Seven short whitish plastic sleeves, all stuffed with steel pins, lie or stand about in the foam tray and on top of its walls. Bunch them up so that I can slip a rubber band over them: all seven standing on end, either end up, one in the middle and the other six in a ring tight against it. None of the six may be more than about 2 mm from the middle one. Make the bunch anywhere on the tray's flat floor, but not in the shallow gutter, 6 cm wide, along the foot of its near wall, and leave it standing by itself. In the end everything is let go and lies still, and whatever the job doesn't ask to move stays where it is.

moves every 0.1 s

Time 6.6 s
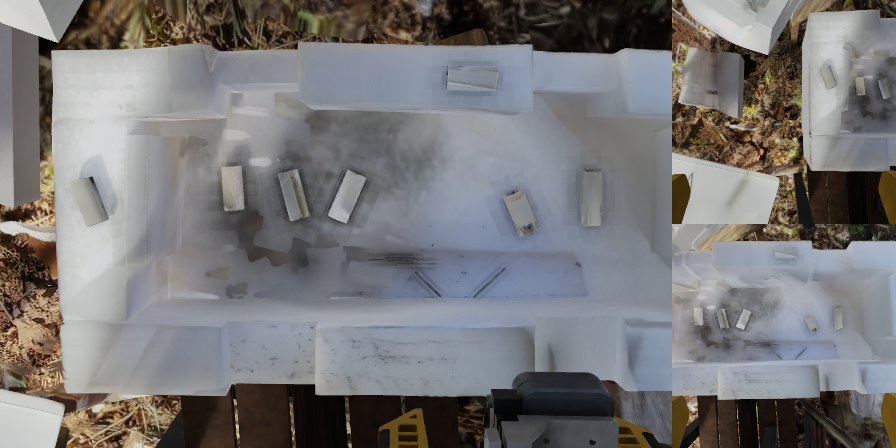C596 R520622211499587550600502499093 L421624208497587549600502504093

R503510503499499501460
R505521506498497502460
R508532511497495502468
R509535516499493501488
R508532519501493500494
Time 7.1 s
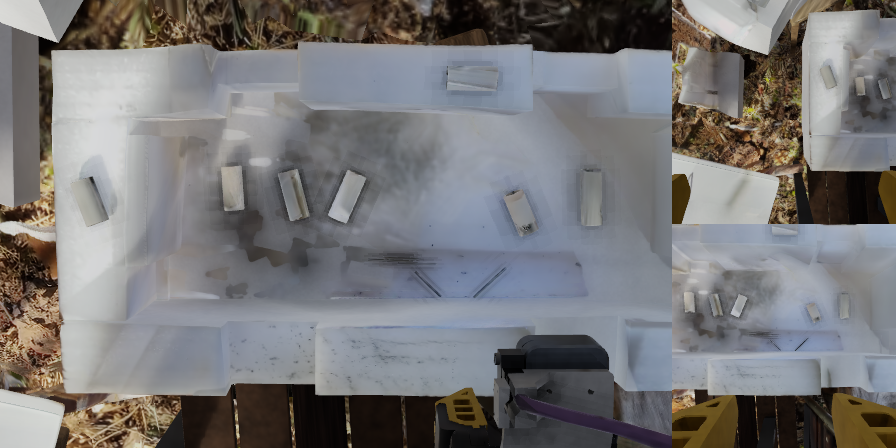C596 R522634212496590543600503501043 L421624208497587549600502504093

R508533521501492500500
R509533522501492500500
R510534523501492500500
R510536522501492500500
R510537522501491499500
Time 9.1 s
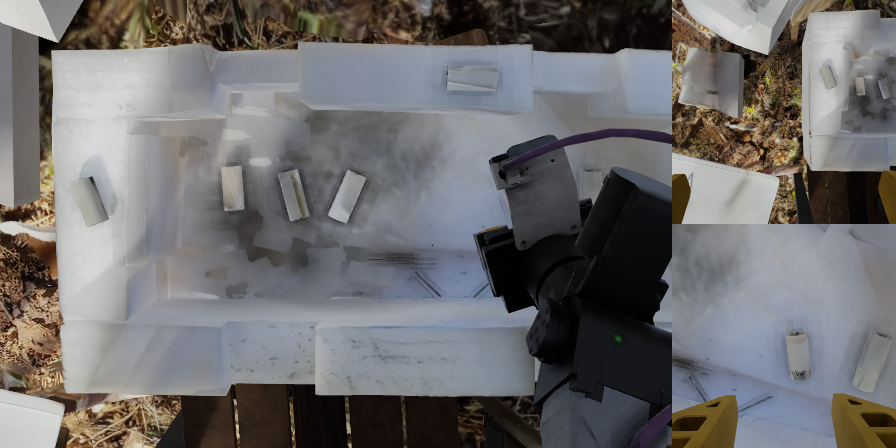C596 R536695231489596525595503531043 L421624208497587549600502504093

R507531504499494500500
R505522502500495500500
R504521500500495500500
R503520499500496500500
R503519499499496501500
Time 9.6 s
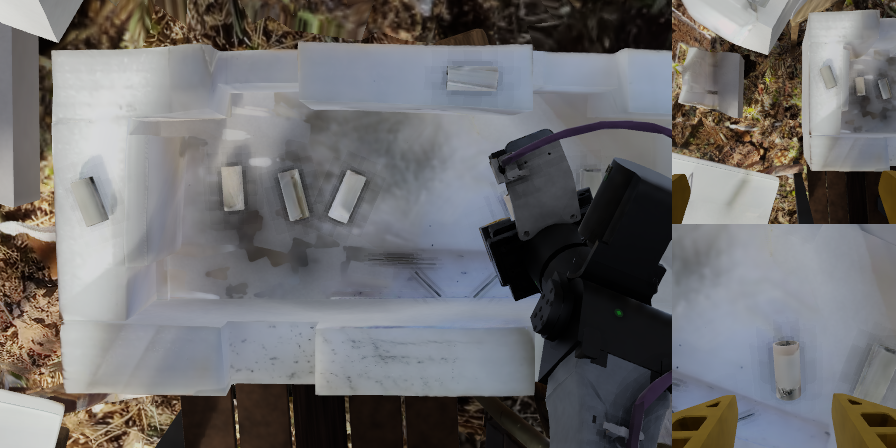C596 R538702232489596524594502535043 L421624208497587549600502504093

R502519497499496502500
R501517497499497502500
R500515497499497502500
R499514497499497502500
R499514497499497502500
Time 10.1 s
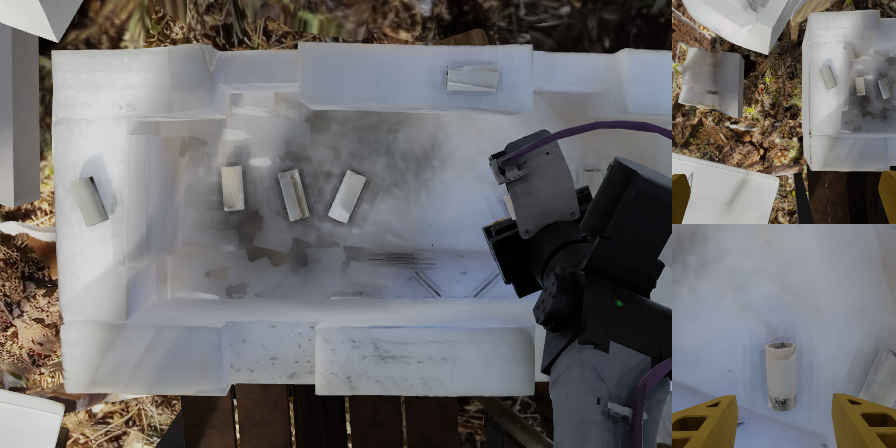C596 R539706232489597524593501538043 L421624208497587549600502504093

R499515496499497502500
R499515496499497502500
R498512496499498503500
R498509497499498503500
R497507497499499503500
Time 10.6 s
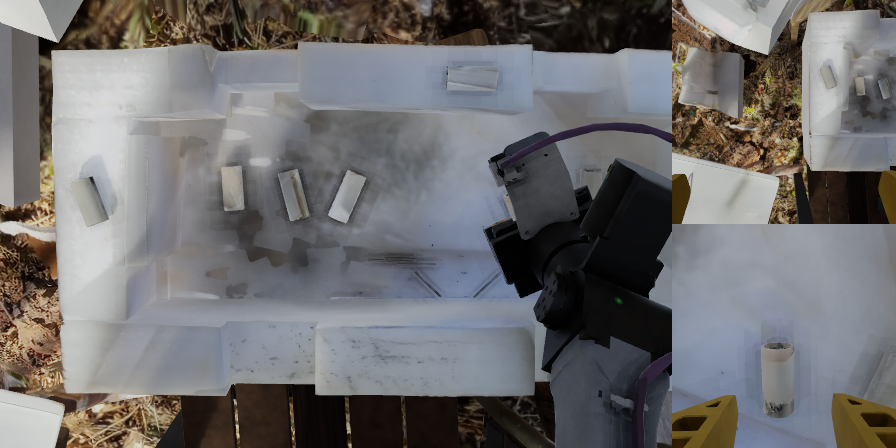C596 R540709231489597524592501539043 L421624208497587549600502504093

R497507497499499503500
R496507497499499503500
R496507496498499503500
R497506496498499503500
R497504497
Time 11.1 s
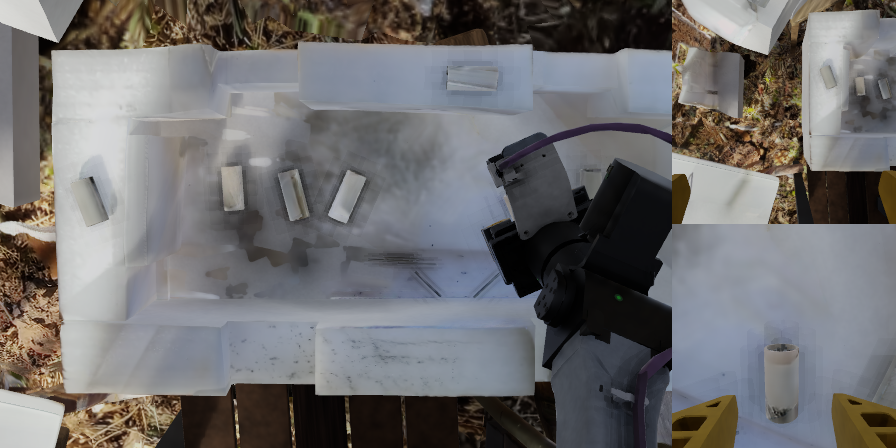C596 R539710231488597523592502540043 L421624208497587549600502504093

R498501498
hold
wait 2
R499507500
R499514500500501500500
R499518500
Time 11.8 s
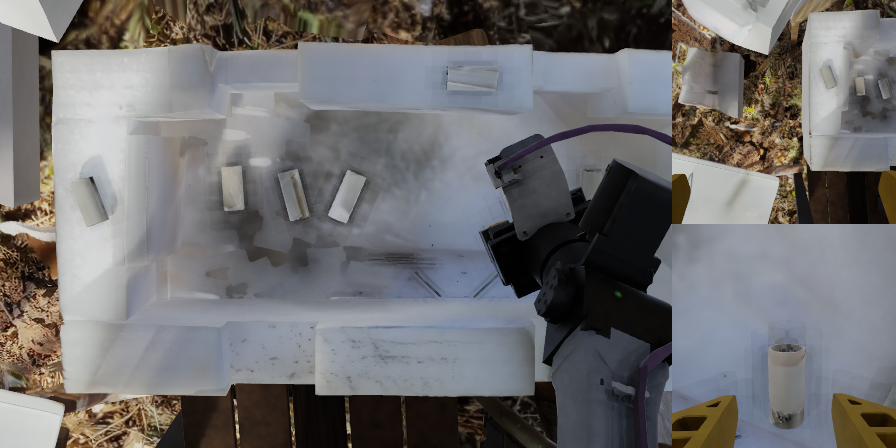C596 R539712230486597522592504540043 L421624208497587549600502504093

R499518501
R501511504
R502505506503502498500
R502501506503502498500
R501501505
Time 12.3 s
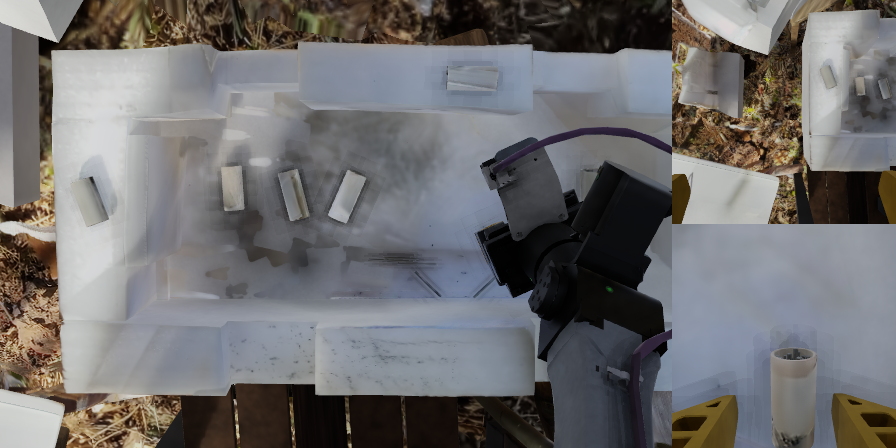C596 R539717229486597521591505540043 L421624208497587549600502504093

R502501504
R502502504
R501502502
R501502501
R501502500500501500473
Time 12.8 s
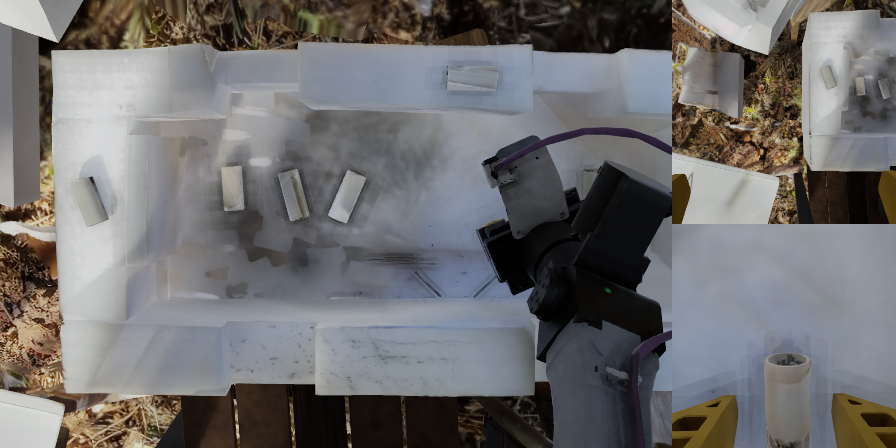C596 R539717230487596523592503539036 L421624208497587549600502504093

R501501501499501500473
R501501501499501500486
hold
hold
hold
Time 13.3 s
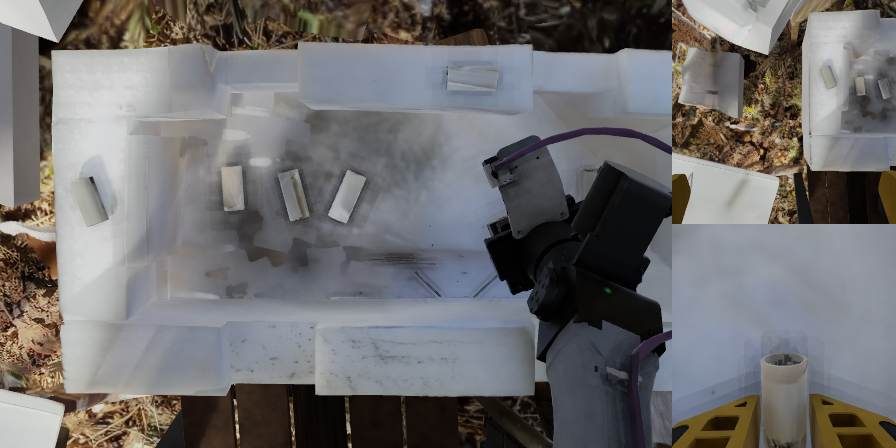C596 R539717230487596523592504539020 L421624208497587549600502504093

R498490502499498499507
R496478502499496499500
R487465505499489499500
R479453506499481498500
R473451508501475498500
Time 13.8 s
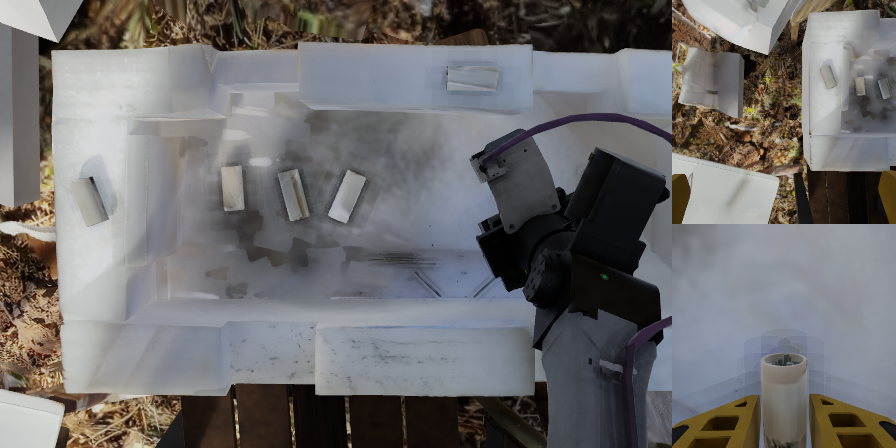C596 R536714231484597519590506543020 L421624208497587549600502504093

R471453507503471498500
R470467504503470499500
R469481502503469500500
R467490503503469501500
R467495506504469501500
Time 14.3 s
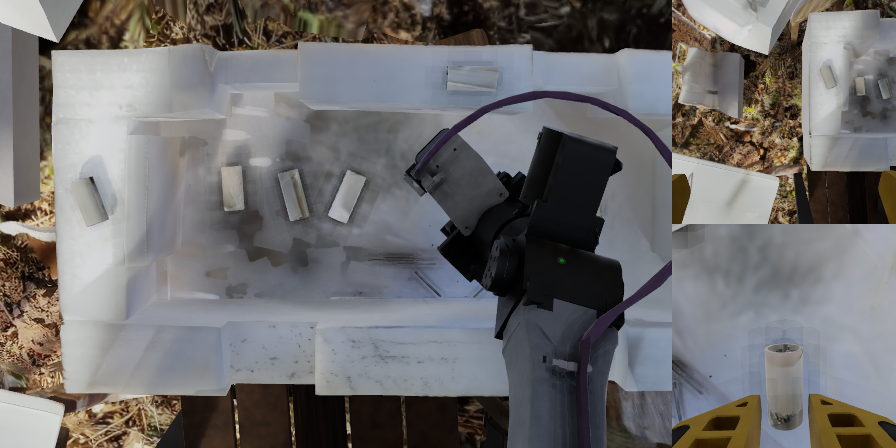C596 R525708233481597513569504572018 L421624208497587549600502504093

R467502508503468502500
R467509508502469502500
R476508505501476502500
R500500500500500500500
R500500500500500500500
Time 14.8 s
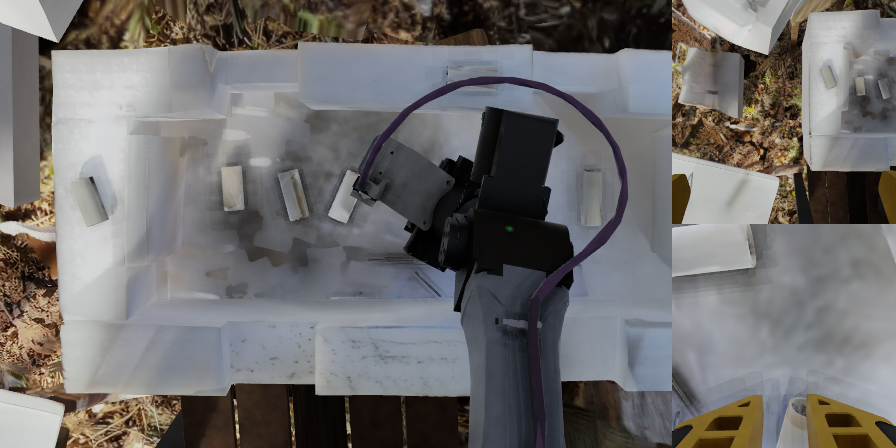C596 R517712235477597508549504587017 L421624208497587549600502504093

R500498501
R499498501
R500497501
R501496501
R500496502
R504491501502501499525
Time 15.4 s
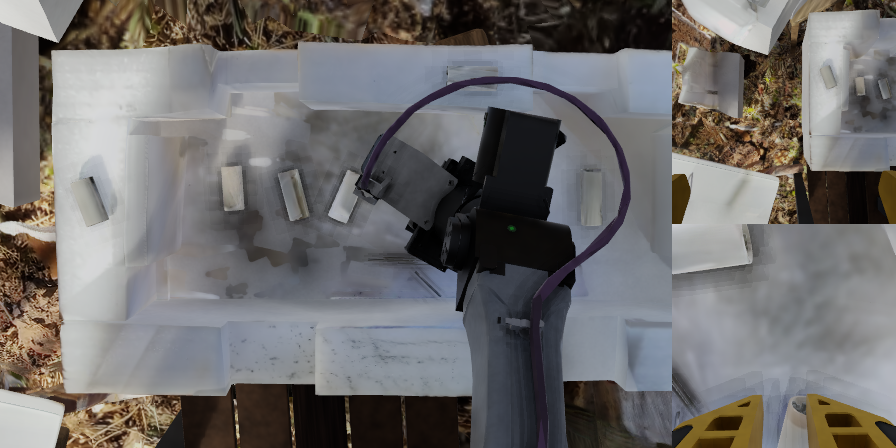C596 R518713234477597508551505586023 L421624208497587549600502504093

R507486499503504499525
R512486497504508499514
R515486496504511500500
R516486496504512500500
R514486499504511500500
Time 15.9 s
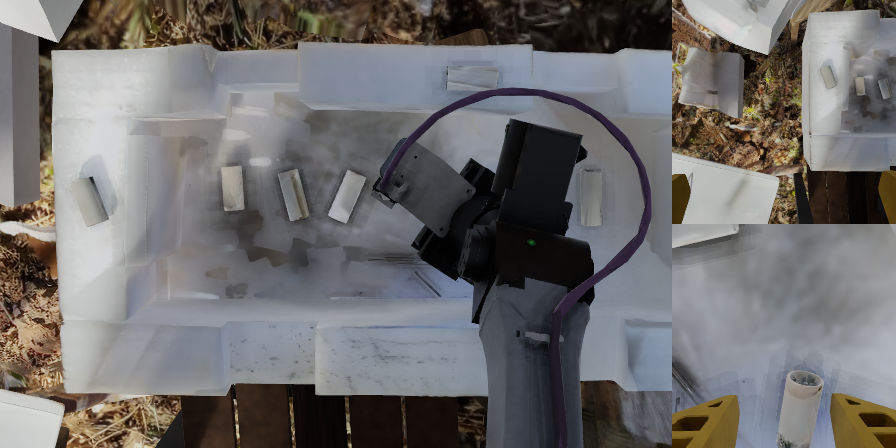C596 R521712232478597510558505581042 L421624208497587549600502504093

R510487499504509500500
R509487498504509500500
R509487498504509500500
R510487498504509500500
R508487500504507500500
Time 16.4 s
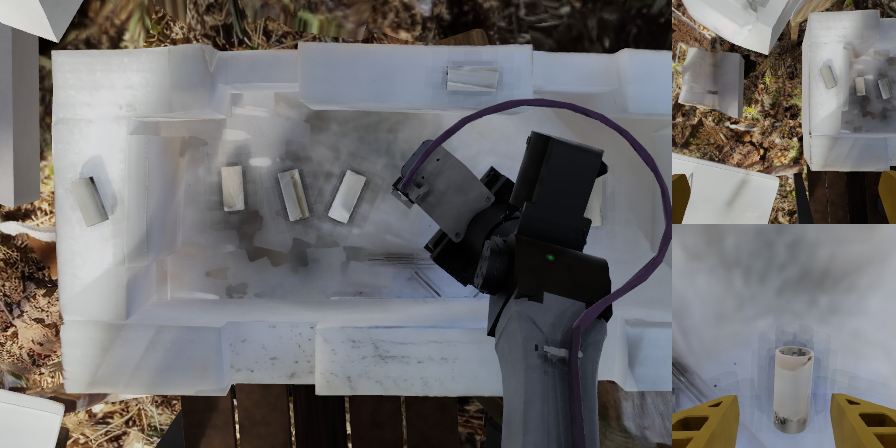C596 R525712231478597512565505576042 L421624208497587549600502504093

R505488501504505500500
R502488502504503500500
R501488501504503500500
R501488501504502500500
R501487501504502500500
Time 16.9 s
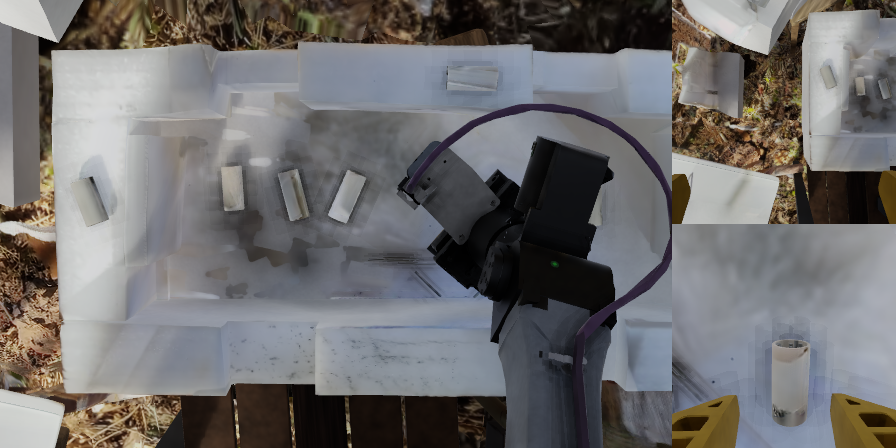C596 R525712231479597514567504574042 L421624208497587549600502504093

R501488503503502500500
R500493502
hold
hold
hold
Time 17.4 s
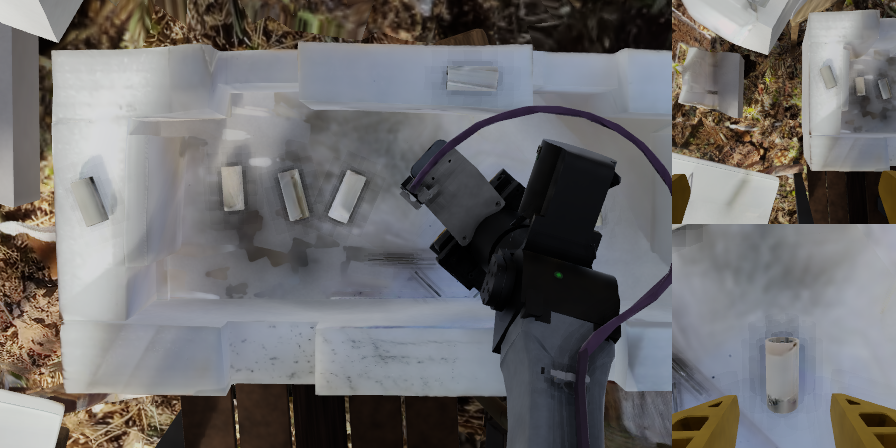C596 R526709232479596516568502573042 L421624208497587549600502504093

hold
hold
R498510500
R496519501499499501500
R495524502
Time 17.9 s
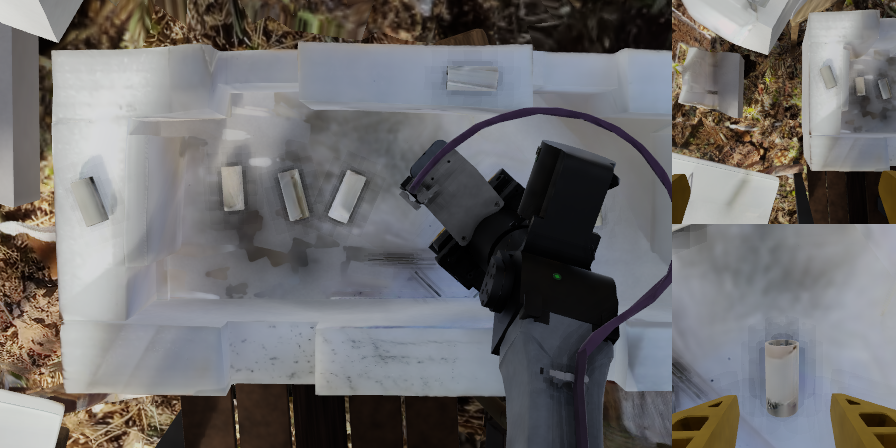C596 R525710232479596518569501573042 L421624208497587549600502504093

R495528502
R496527498496500501500
R496522497496500501500
R496517497497500500500
R496515497
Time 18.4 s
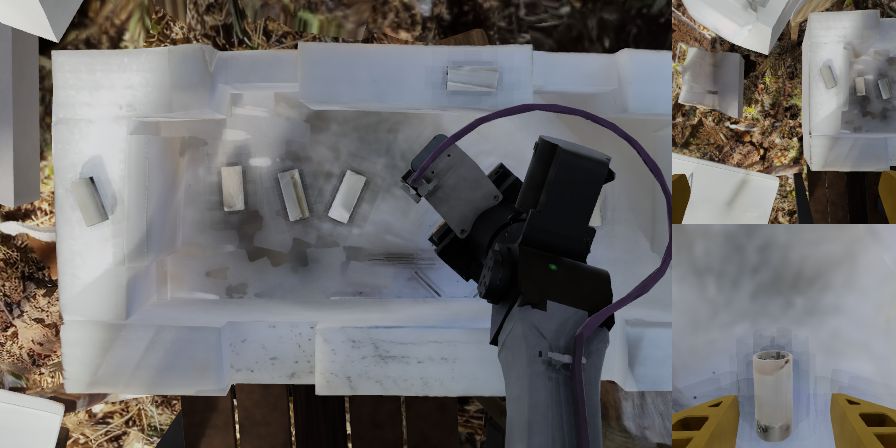C596 R526713233479596519569501572042 L421624208497587549600502504093

R495515496497499500500
R495515495496499500500
R495515495496499501500
R496513495496499500500
R498508497497499500470
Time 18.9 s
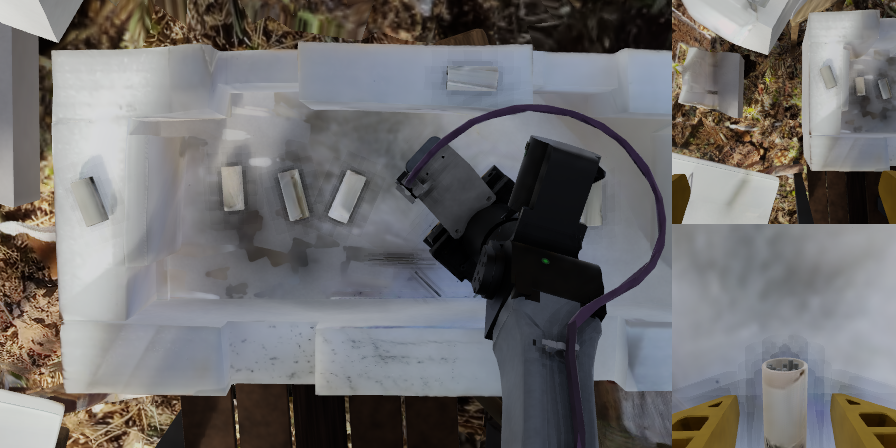C596 R524717232478596516569504572035 L421624208497587549600502504093

R500503499499500500470
R501500500500500499484
R502500500500500499493
R502500500500500499493
R501500500500500499493
R497493502500496499490
R492487503500491499490
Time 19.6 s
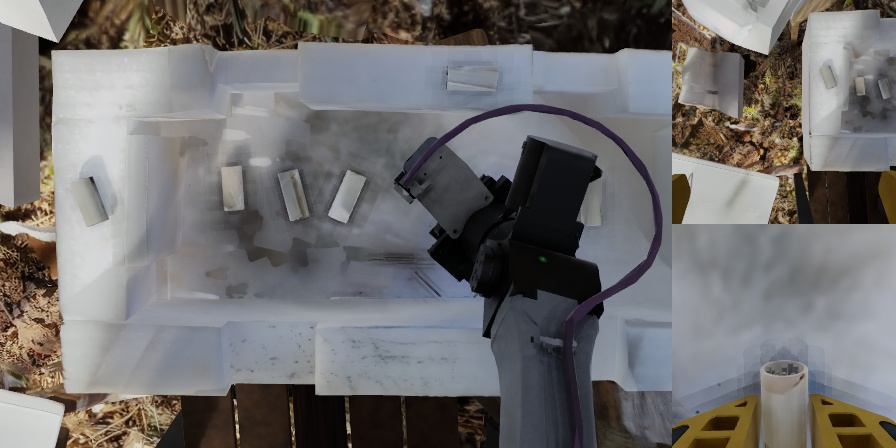C596 R524717232478596515568504573020 L421624208497587549600502504093

R485488506500483499490
R478488508500476500490
R475491509500473500490
R476495505499473501490
R481499499498479501490
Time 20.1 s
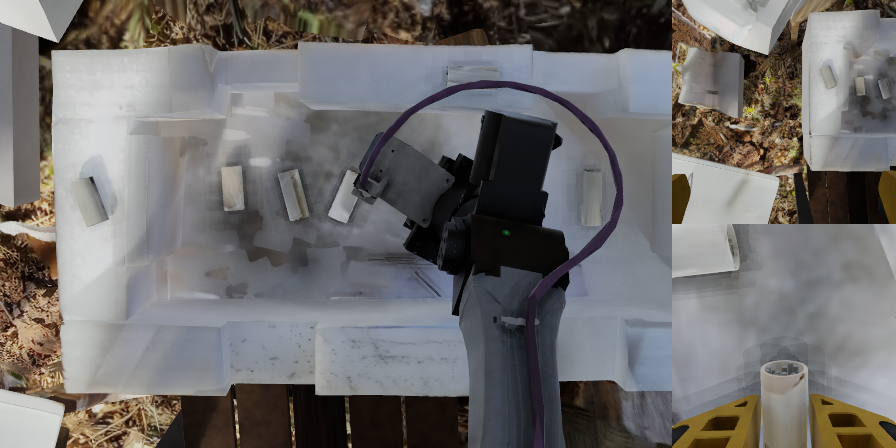C596 R517715236477597512548501588020 L421624208497587549600502504093

R486503497498483502490
R489504499498487502490
R491503501499490502490
R493500501499492502490
R494498499499494503490
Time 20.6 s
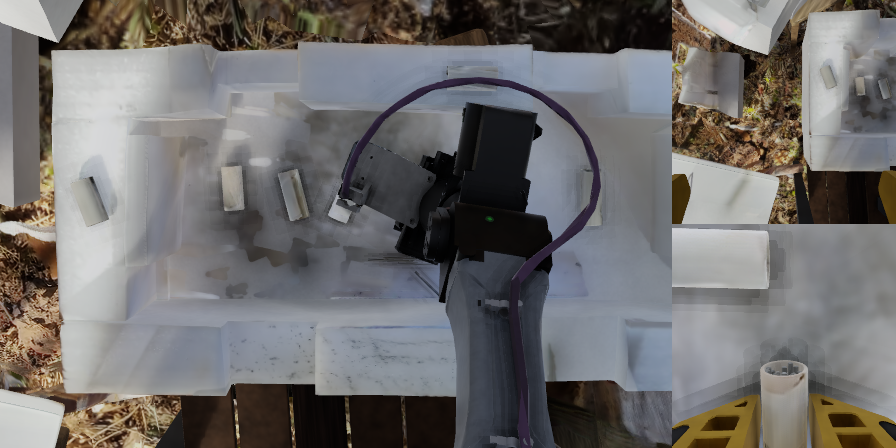C596 R515717236477597508538501593020 L421624208497587549600502504093

R495498499499496503490
R495498499499497503490
R495498499499497503490
R495498498499497503490
R496498498499498502490
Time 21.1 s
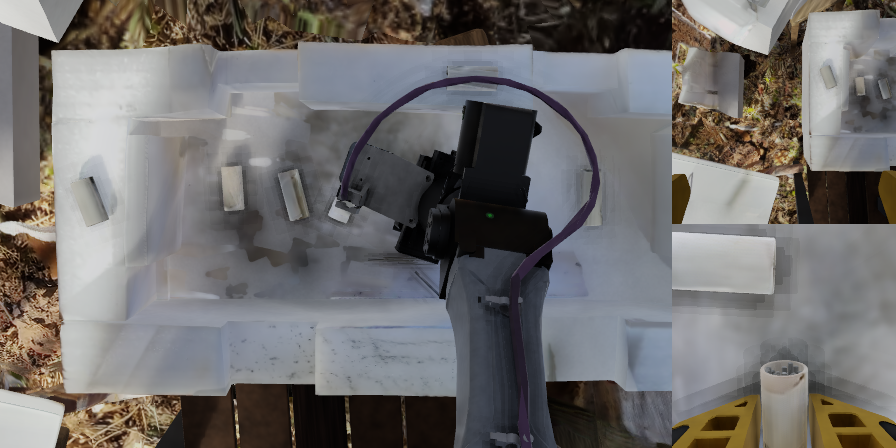C596 R514717236476597507535502594020 L421624208497587549600502504093

R497498499
R499498500500500501521
R500499501500500500521
R500499500500500500515
R501500500
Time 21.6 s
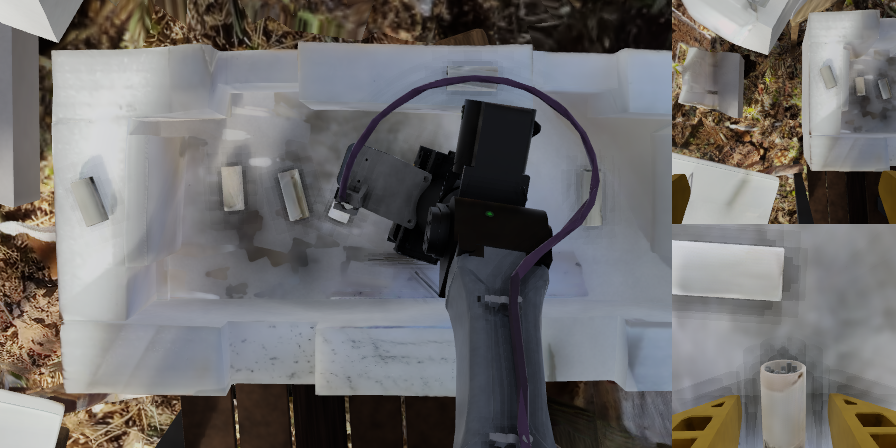C596 R513717236474596506534503594039 L421624208497587549600502504093

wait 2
R502499500503501507500
R504498499506501514500
R504497499509501521500
R505498498510501524500
R501500498511500526500
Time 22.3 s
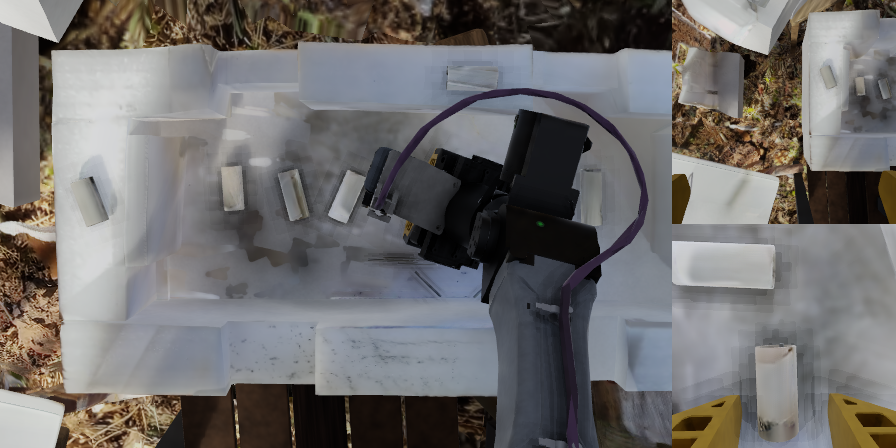C596 R515715236456589512535504593039 L421624208497587549600502504093

R496501498512498527500
R494501498513498527500
R495500499514498527500
R496499500514499527500
R497498502515499526500
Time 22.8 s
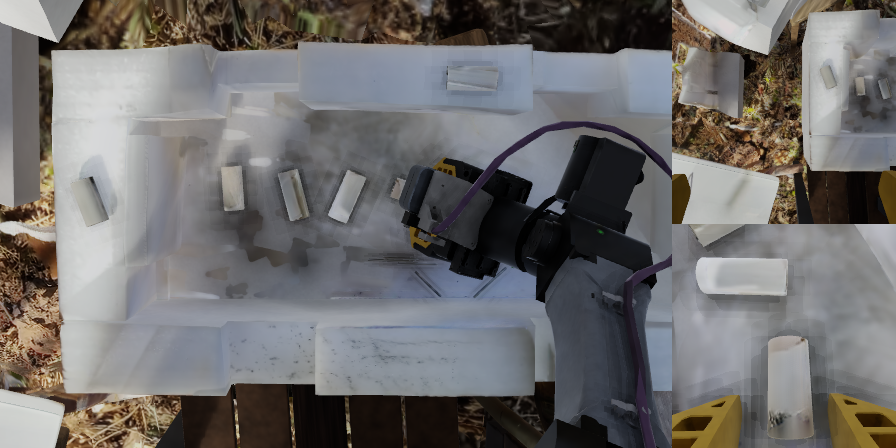C596 R513716235430568521533506594039 L421624208497587549600502504093

R498496504512499519500
R497496501507499511500
R497496499503500506500
R498497498501500504500
R498497498500501503500
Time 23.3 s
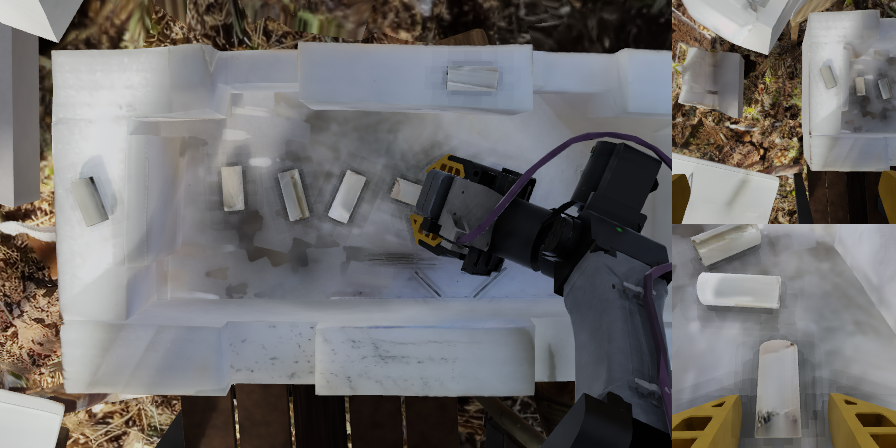C596 R513716236423559525532502595039 L421624208497587549600502504093

R499498498500501503500
R499499498
R499500497
R499500497
R499501497
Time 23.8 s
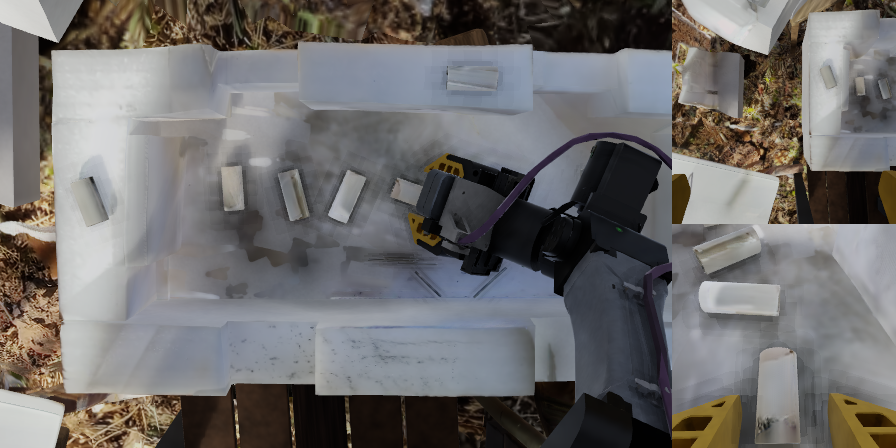C596 R512715237422557526532502595039 L421624208497587549600502504093

R499502497
R499502497
R499502497
R500501498
hold
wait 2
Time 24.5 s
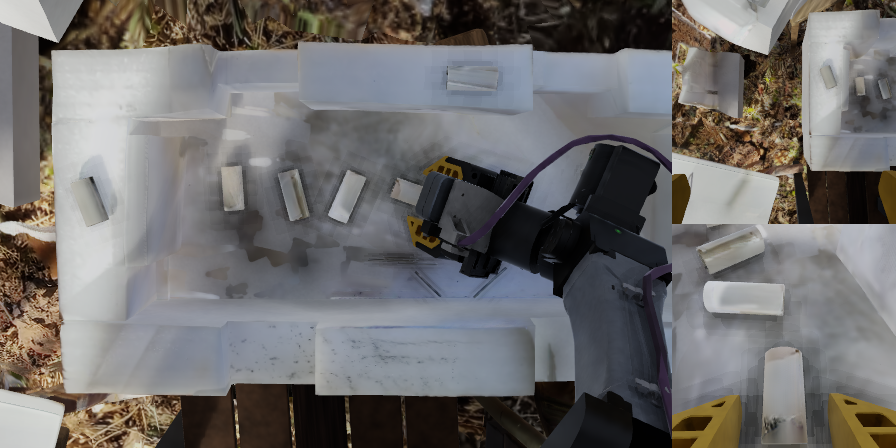C596 R512715236422557525532503595039 L421624208497587549600502504093

R500501500500500500474
R500500500500500500474
R500500500500500500486
R500500500500500500494
R500501500500500500494
R500500500500500500494
R501492499498499496504
R501483499497498492500
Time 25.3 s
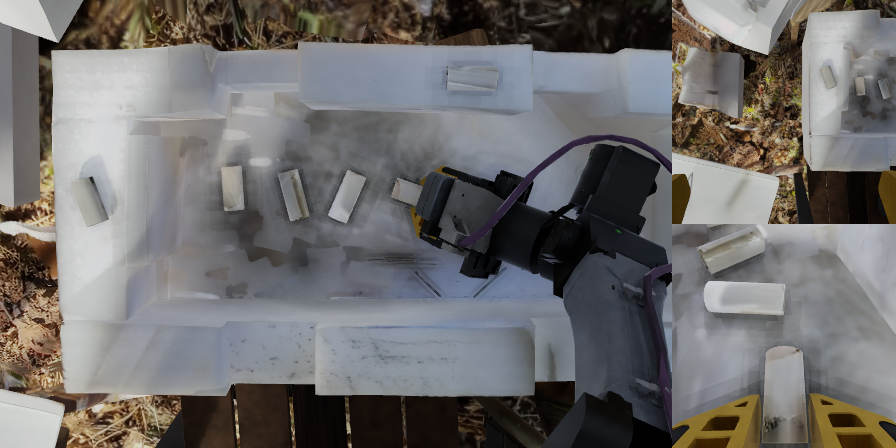C596 R512715235421557525532503595019 L421624208497587549600502504093

R504480498494496485500
R509476499493494477500
R511475502493493472500
R513475505494492470500
R516478507494492469500
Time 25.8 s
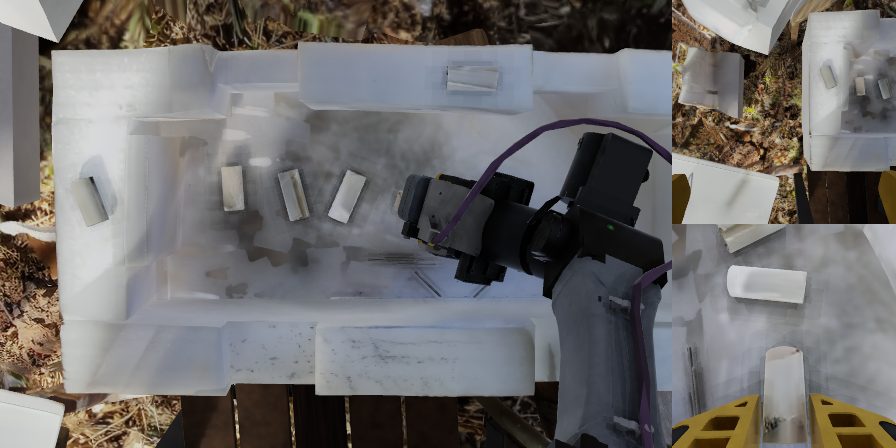C596 R514712233435575513525506597019 L421624208497587549600502504093

R519481506494493469500
R520482506495493468500
R520481506496493467500
R521479508497493467500
R523478511498493466500
